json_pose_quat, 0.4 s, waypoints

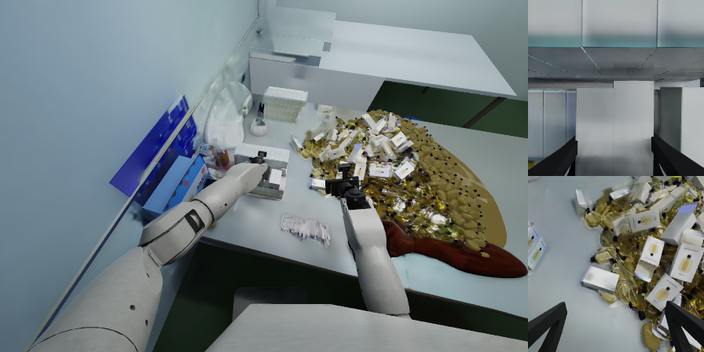R 594 -283 266, 78 -9 -62, 2 -99 17, 89. L 696 74 154, 40 -6 -92, -18 -98 -1, 50. Base. Camera 161 61 999, 53 -1 -85, 0 -100 1
{"right": {"position": [0.594, -0.283, 0.266], "rotation": [0.070, 0.899, 0.046, 0.429], "gripper": 0.089}, "left": {"position": [0.696, 0.074, 0.154], "rotation": [0.014, 0.975, -0.089, 0.205], "gripper": 0.050}, "base": [0.000, 0.000, 0.000]}

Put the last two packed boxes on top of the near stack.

{"left": {"position": [0.697, 0.067, 0.143], "rotation": [0.028, 0.974, -0.087, 0.209], "gripper": 0.069}, "base": [0.000, 0.000, -0.001]}
